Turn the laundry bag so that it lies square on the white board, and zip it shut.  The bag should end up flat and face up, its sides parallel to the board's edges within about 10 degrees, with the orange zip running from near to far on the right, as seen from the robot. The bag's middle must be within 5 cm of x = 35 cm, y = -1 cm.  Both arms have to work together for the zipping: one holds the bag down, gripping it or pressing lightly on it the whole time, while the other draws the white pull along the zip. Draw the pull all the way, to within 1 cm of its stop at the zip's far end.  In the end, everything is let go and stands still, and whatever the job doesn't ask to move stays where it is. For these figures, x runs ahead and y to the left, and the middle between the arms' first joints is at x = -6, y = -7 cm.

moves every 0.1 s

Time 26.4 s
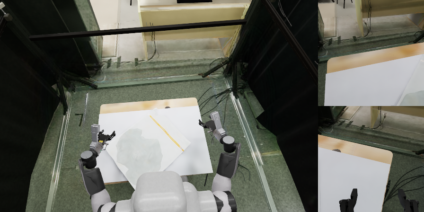C563 R573771365472554579594498534071e578768241 L411777347513560579599499484071e426765222

R498501497499492499500 L500503493499501500492
R495502495498485498500 L501505487498502501492
R499503495498483497495 L500506483497503501488
R498503494498482497495 L500506483497503501491
R498503495497482497494 L499507483497503501487
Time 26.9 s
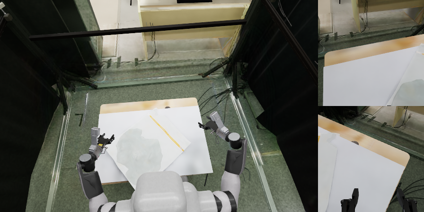C563 R570772362453558567581498559066e590763244 L412780340516563576598499480055e424764217

R497503495497483497500 L500507483498503501491
R498502495498483497495e538475511 L499506483498502501488
R497502495498482497500e539471512 L500506483497503501491
R500506494497482495500 L500506483497503501487
R498504495498482496500 L500506483497503501491
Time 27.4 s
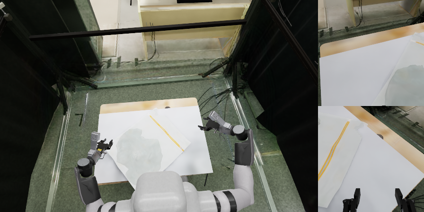C563 R567773358437563545557498582061e606751251 L411783332519566572597499475037e423761209

R497502496498483497495 L500507483497503501487
R497502496498483498495e522470522 L500506483498503502491
R497501496498482498494e522467523 L500506483498503501487
R501505495497482495500 L500507483497503501491
R491507489496494493500 L500507483497502501488
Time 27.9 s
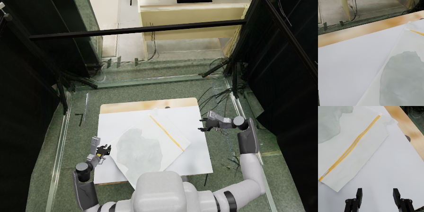C563 R564775355429567522530500595053e615739260 L411786324521570568596500471018e421757203

R486512482495505490500 L501506483497503501492
R479518472494508490500e516485480 L500506484497503501491
R479520472494510490500e514485481 L499506485498502501494
R487517477495506492500 L500505489
R484514477496506494500 L501505489499501500495
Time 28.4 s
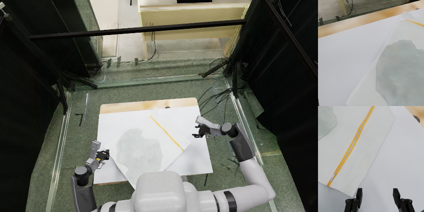C563 R556782346445579525545503589053e620734254 L411789317523572565594500467002e421754197

R482516476495510491500 L502506488499502500500
R483512479496506494500 L501505490
R481512480496506495500 L500506490
R481516478495510491500 L501508488
R480512480496506494500 L501507490
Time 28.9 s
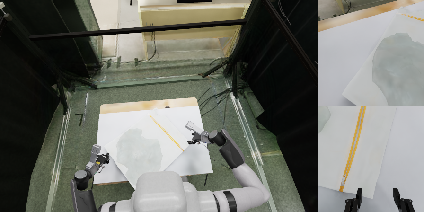C563 R548790336461589526560503580053e617739252 L411792312524573564594500466000e423753193

R480509482497505496500 L501506490
R484511483496508494500 L500506490
R488513481496508491500e516460531 L500507490
R496509487497506492500e511469525 L500504494
R498509487497506492500e504481520 L500504495
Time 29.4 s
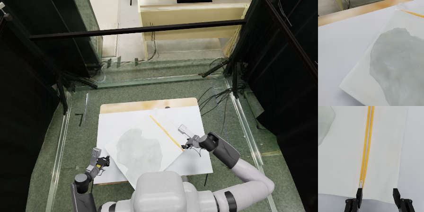C563 R541794329470592524569503572053e620732260 L411794308524573564594500465000e426751190

R497507491498504493500 L500504495
R492504492499502496500 L500504495
R491503494499502498500 L499504495
R493503494499502498500 L499503496
R495502495499502498500 L499503496
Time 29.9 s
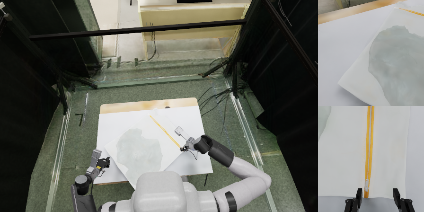C563 R539797325478595523573500568053e618731265 L411796307524573564594500465000e427751188

R495502495e499496508 L499503497
R495502496499501499500e499494509 L499503497
R497502497500502498500 L499503497
R496501499 L499502497
R496501498e500495506 L499502498
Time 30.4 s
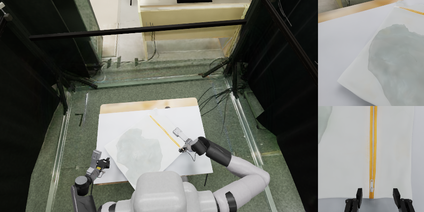C563 R537798324481595522575500566053e617731267 L411796306524573564594500465000e428750188

R498500499e501493506
hold
hold
hold
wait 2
R497506499499501499490 L499506500
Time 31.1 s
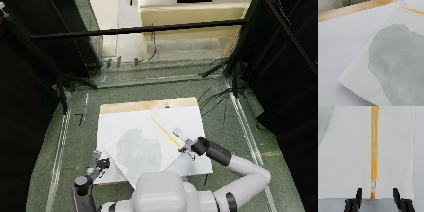C563 R536798324481596522575499566051e618729269 L411797305524573564594500466000e428751188

R494511499499501499490 L497512501
R492511499499500500485 L498515501
R495510500499500500490e499494509 L499513502499500500500
R497507500500501500494e501489510 L500509502
R501503503501500500490 L502506504
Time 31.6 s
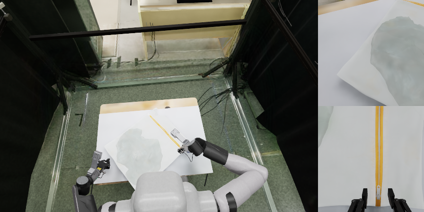C563 R534803323481596521576500565033e616729272 L410803306523574564594500466000e428751189

R501503502500500500490 L503505505
R502504501500500499494 L504504505
R501504501e501492506 L504504504
R500502500e501490507 L503503503
R502500502500500500491 L503501503
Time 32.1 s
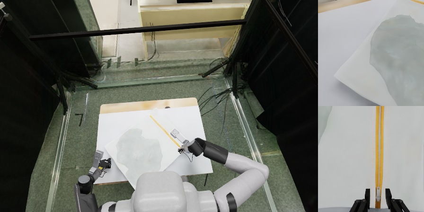C563 R534804323481596521575500566024e616727273 L411805307523574564594500466000e428752190

R501500502500501500491 L503499504
R501500502500501500478 L504499504
R500500501500500500482 L504499504
R500500501500500500493e501493505 L503499503
R500500501501500500493e501493504 L502498502
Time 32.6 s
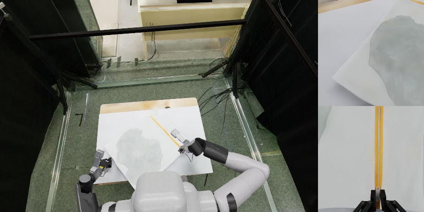C563 R534805323481596521576500565008e617726274 L412805308523574564594500466000e428753190

R501499501500500500493 L502499502
L502499502
L502499502
hold
hold
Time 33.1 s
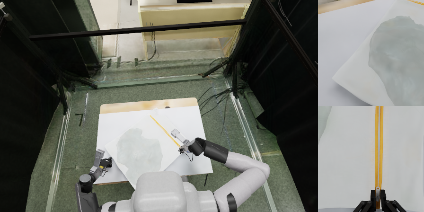C563 R534804323481596521576500565008e617725274 L412805308523574564594500466000e428753191

hold
hold
hold
R500499497500502500493 L499500510500501500500
R500499494500504500493 L499500521500502500500
R498499491500505500493 L497499526500504500500
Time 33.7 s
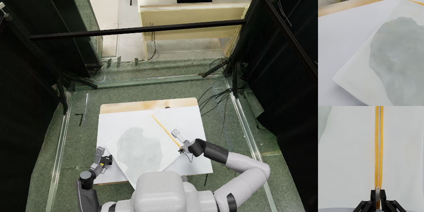C563 R534804322483596522579500562008e617725274 L412805313525573563593499464000e425755195

R498499490500506500493 L496499526500504500500
R497498489500507500493 L494500527500504501500
R496498488500507500493 L495500528500505500500
R494499487500507501493 L495500529500505500500
R494501486500507501493 L494499530500504500500
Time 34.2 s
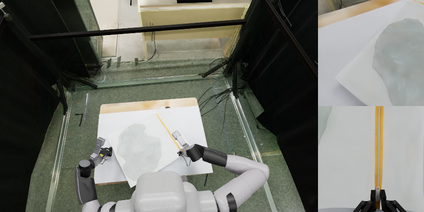C563 R533803318486596525587499550008e617727274 L411805327530573561590499457000e416757209

R493501485499507500493 L496499531500505500500
R493501485499508500493e495504505 L496499532500505501500
R491500486500508501493e495504506 L496499533501505501500
R492499488500507500493 L497499533501506500500
R490499488500507500493 L498499532500505500500
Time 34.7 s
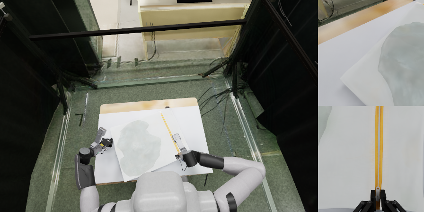C563 R531803312491596527594499535008e614729276 L411805343535573558586499449000e410758226

R489500487500508501493 L498499532500505500500
R489501486499508501493 L501499531500505500500
R489501486499507501493e490497516 L500499530500505501500
R489500488499506501493e488482530 L502498529501505501500
R491497493501505500493 L502498528501504500500
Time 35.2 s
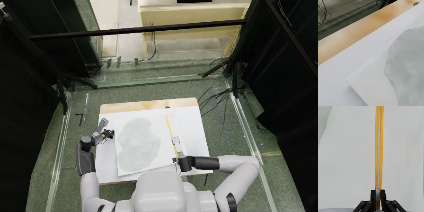C563 R526804306494596527598501520008e609729283 L413805358540573555581500442000e408756242

R491497496502505499493 L503498526500504499500e494490528
R490499495501505500493e479479532 L504499524500504500500e494489527
R490498498501504500493 L502499521500503501500
R491499498501503500493 L503499519500503500500
R494500498 L490496509
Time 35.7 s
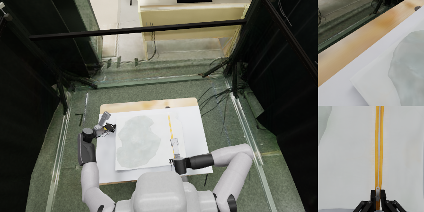C563 R523804304497596528599500510008e602722294 L415805368543573553577500437000e406751254

R497500499e490486513 L475493500
Re491483513 L474481495
R499498501 L481470493
L489470495e482487490
L505478490e485491483
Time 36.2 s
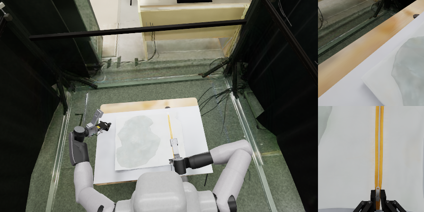C563 R522804304497596528599500510008e600717298 L408794367544572553578499437000e401747253

Re492486509 L519484484
Re491483511 L524488485
R500498502 L525494486
R500500501 L529498486499500501500
L533501484e501505483
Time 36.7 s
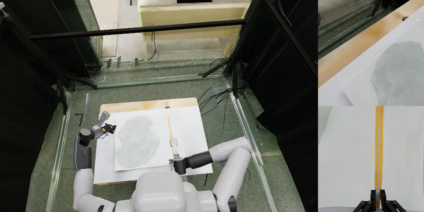C563 R522804304497596528599500511008e598714300 L421789360543574553578500437000e400749244

Re492486508 L535501485e503505484
Re491485509 L534503483
R502499502 L535502484
L535501485499501500500
L534501486
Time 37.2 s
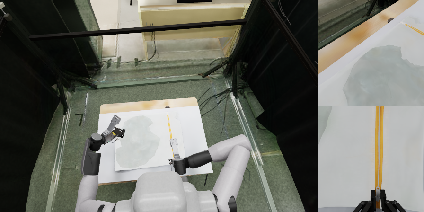C563 R522804304496596528599500511008e596711302 L436789353542574552578500437000e403752238

Re493490506 L535501486
Re493490506 L536502485
L536501484499501500500
L536501484
L536501485
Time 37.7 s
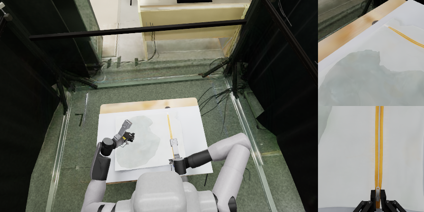C563 R522804304497596528599500511008e595709303 L454789345542575551577500437000e409757234

L536502485499501500500
Re494493504 L536501485
Re494493504 L536501485
L537501485499501500500
L537502485
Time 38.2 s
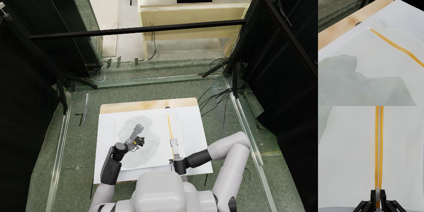C563 R522804304497596528599500511008e594707304 L471790337541576550577501436000e417762231

L536506486
L534512486
L532513486
L521509490
L516510493
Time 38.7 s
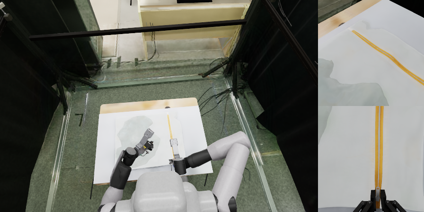C563 R522804304497596528599500511008e594707304 L485794332541576550577500436000e425766228

L513511495
L514512493
Re496496503 L511511494e514504494
Re496496503 L509510496e514503494
L509508496
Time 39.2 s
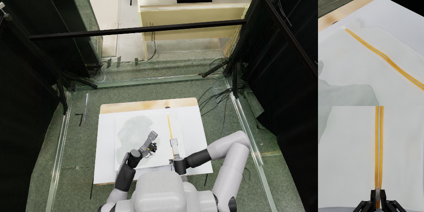C563 R522804304497596528599500511008e593706305 L490798330541576550577500436000e431767225

L506507496
L505506497
L505506497
L506506497
L505506497
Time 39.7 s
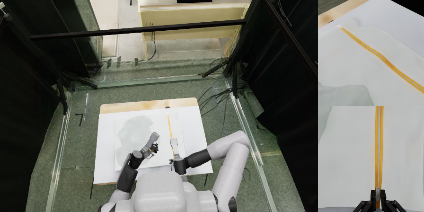C563 R522804304497596528599500511008e593705305 L492800329542576550577500436000e433767224

L502504498
L500503499
L500502499
L500502499
L500502499
L500502499
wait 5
L500502500
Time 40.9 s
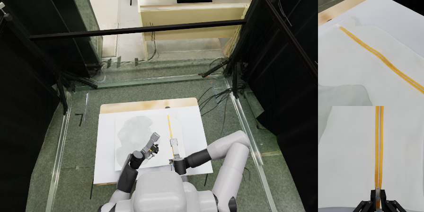C563 R522804304497596528599500511008e593705305 L493801328542576550577500436000e433767224

hold
hold
hold
hold
L500501500
L500503500
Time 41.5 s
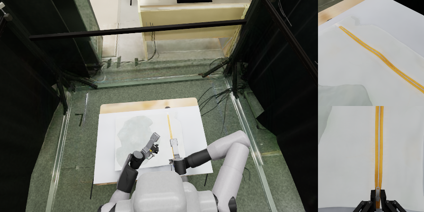C563 R522804304497596528599500511008e593705305 L493802328542576550577500436000e433767223

L500504500
L500503500
L500502500
L499502500
L499502500
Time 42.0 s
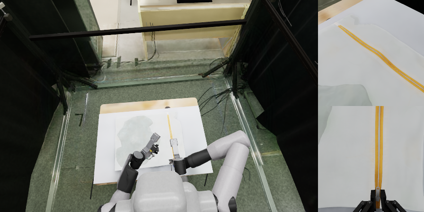C563 R522804304497596528599500511008e593705305 L493803328542576550577500436000e433767223

L499503500
L499503500
L499503499
L499503499
L499503499
L499503499
R499500507 L499503499
R498500514 L499503499
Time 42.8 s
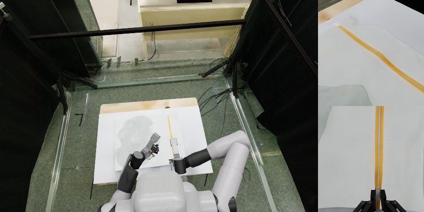C563 R522804305497596528599500511008e593705305 L493803329542576550577500436000e433767223

R496499527 L499502499
R494498536 L499502499
R496497526 L499502499
R496497527e504507497 L499502499
R494498534e504510497 L499502499
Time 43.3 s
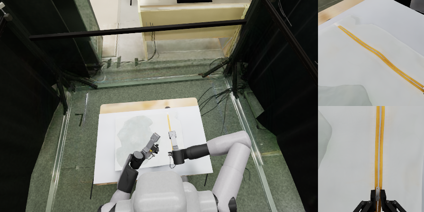C563 R521804318497596527599500512008e594704304 L493803329542575550577500436000e434767223

R495499526 L499502499
R496499525 L499501498
R495499532 L499501498
R496498526
R496497527e500511499
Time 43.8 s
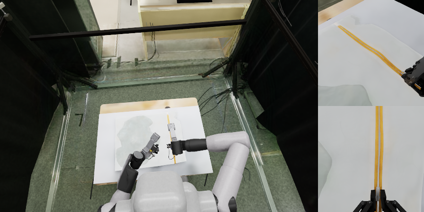C563 R519804330497596527599500512008e593706305 L493803329542576550577500436000e434767223

R495498534e499514499
R496499525
R497499525 L499501499
R495499533
R497499526e496511500
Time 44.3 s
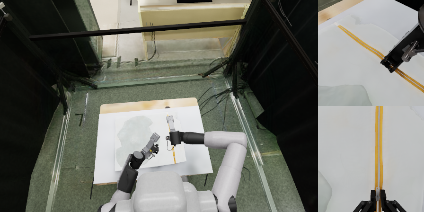C563 R518804343497596528599500512008e591709306 L493803329542576550577500436000e434767223

R497498526e496514499
R496500532 L500501499
R497499525
R497499525
R496499533e488513502
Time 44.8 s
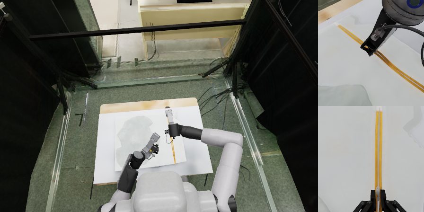C563 R516805356496596527599500512008e587712307 L493803329542576550577500436000e433767223

R497498526e492515499
R498499524 L500500499
R496500532 L499500499
R498499525
R498498526e487512501
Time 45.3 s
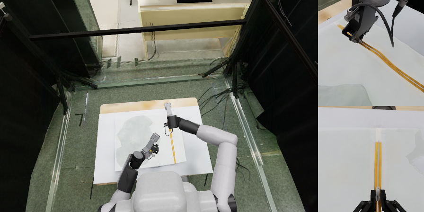C563 R515805367496596528599500511008e582716308 L493803328542576550577500436000e433767223

R496498533e481514501
R498500523
R498501522
R498501526
R498498525e481507501
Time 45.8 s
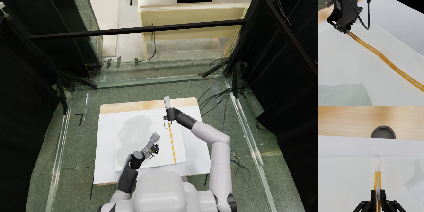C563 R513805381496596528599500512008e572719310 L493803328542576550577500436000e433767223

R499498521e483507500 L500500501
R499501516
R499501514 L500500500
R500500513
R500499511
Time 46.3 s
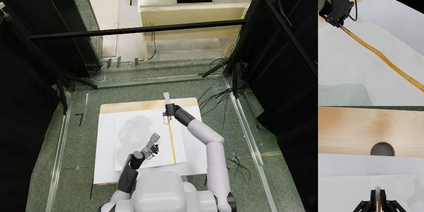C563 R512805388496596528599501511008e565720310 L493803328542576550577500436000e433767223

R501499508
R501499507 L500500501
R501500507
R501500508
R501499509
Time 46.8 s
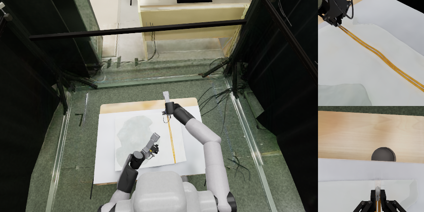C563 R512806390496596527599501512008e561720311 L493803328542576550577500436000e433767223

R502498508
R503498505
R504498504 L501501500
R504498504
R504498504
R504498504
R503499503
R503499503
R503499502
R502499502
R502499502
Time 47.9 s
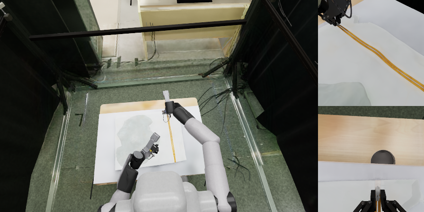C563 R512805392496596528599501511008e560719311 L493803329542576550577500436000e433767223

R502499502500501499514
R501499501500501500511
R500488498501500500523 L498485499
R498479493500499500515 L495468499
R500475490504499501519 L487458502
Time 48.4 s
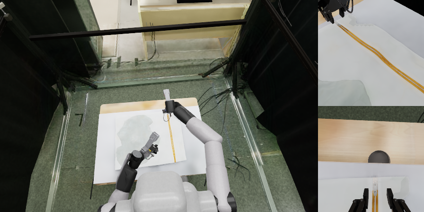C563 R513801392498596529599499510031e563718311 L492799327541577548577498436000e432767224

R504476486508500502512 L479459502
R507480481508499502517 L473463501e527506497
R507482479508499502511 L477463499e527506502
R503491486504499501506e521507493 L488474500
R500500492e506507496 L496487503
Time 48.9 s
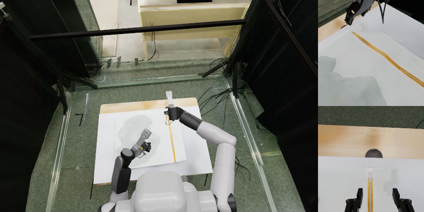C563 R516789386497590543600499510052e580718308 L481783327541577549577499436000e438769225

R498505495 L501495502
R498504496 L501495502
R498503497 L501496502
R498503497 L501496502
R499502497 L500497501
